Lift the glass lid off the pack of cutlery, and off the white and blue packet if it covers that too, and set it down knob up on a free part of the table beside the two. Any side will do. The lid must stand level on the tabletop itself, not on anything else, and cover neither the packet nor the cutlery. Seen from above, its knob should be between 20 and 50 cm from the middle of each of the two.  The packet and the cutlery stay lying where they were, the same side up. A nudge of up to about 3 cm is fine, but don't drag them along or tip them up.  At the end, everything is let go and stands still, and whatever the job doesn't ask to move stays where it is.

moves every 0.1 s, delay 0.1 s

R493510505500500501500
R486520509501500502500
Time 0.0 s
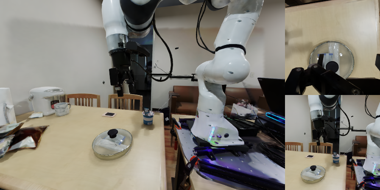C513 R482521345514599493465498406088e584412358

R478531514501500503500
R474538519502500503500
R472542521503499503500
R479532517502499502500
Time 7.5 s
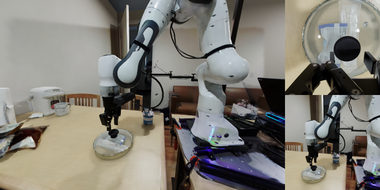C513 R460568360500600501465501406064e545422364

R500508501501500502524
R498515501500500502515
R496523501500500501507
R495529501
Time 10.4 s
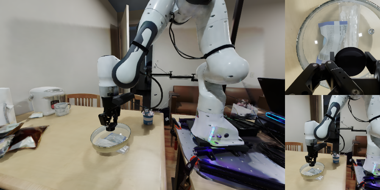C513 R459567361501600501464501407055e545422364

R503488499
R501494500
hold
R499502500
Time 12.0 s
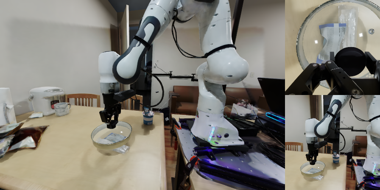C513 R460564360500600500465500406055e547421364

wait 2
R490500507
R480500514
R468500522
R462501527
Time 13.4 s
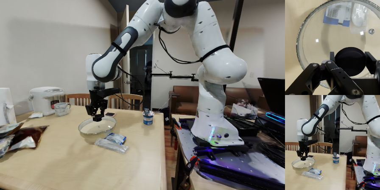C513 R431563379497600500465499406055e531433371

R458504529501500497490
R458504529501500497490
R458507529501500497490
R458509529501499497490
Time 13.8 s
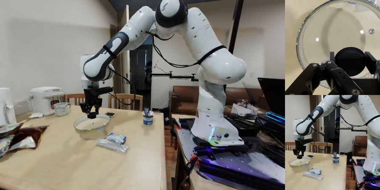C513 R419563388498600500464499407055e524441375

R458512528501499497490
R462522526
R465531523
R475528517
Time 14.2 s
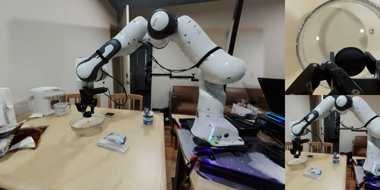C513 R408567395498600500465499406055e517451378

R484528511
R492525507
R497519504
R499513503
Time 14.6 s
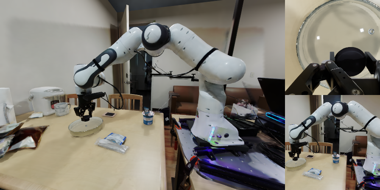C513 R404576397498600499465499406055e513460379

R500508503
R501505503
R503505502
R504505502
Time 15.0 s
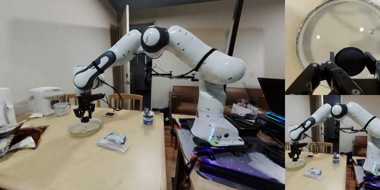C513 R403577398498600499465498406055e512462380

R504505502501500497533
R504504502501500497533
R504504502501500497533
R505505501501500497527
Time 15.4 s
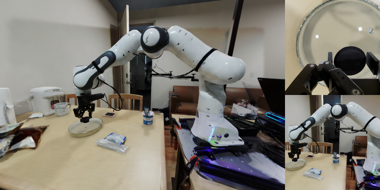C513 R402576398498600499465499406070e512462380

R505505501501500498518
R504504500501499499509
R502492500
R501479500
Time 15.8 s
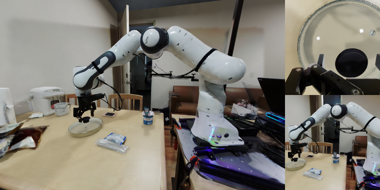C513 R403577398500600499465499406088e512462379

R502462501
R504448501
R506447500
R507452499
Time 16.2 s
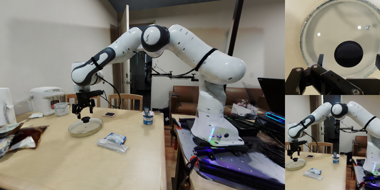C513 R402567398499600500465500406088e513459379

R508469498
R508484498
R508494497
R508498497
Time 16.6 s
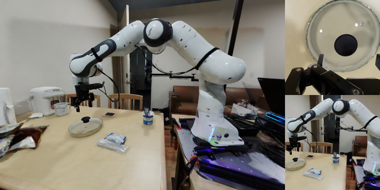C513 R402560399499600500465500406088e515455378

R508498497
R508498498
R507497498
R506496498
R504496499
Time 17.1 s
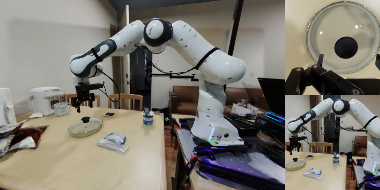C513 R403560398500600500465500406088e515455378

R502497499
hold
hold
R497502500
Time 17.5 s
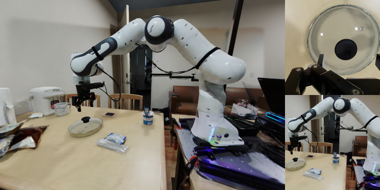C513 R404559398501600500466501406088e516453378

R497502501
R496501501
R497501501
R497501500
